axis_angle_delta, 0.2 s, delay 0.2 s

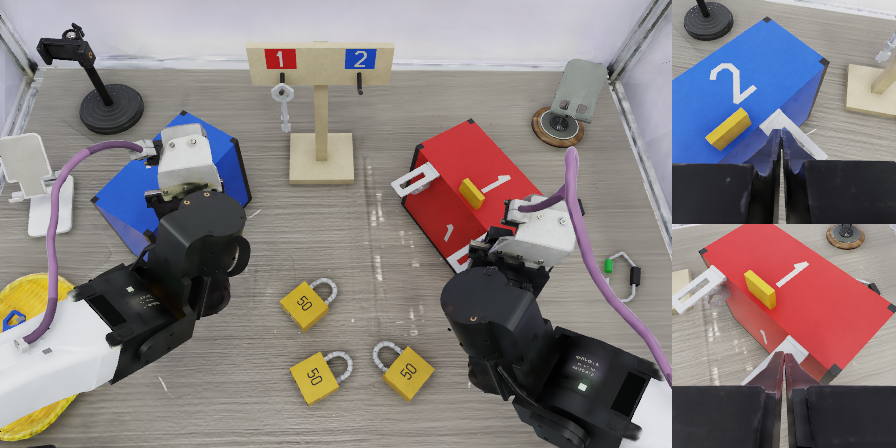R 265 -196 190, 94 -23 -27, -24 -97 -1, 0. L 344 155 185, 94 20 -27, 21 -98 0, 0. Camera 5 0 720, 48 -2 -88, -1 -100 2

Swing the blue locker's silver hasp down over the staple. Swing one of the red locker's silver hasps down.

right position: -0.2 -0.2 -0.4; rotation: -0.94 -0.02 -0.34 1.0
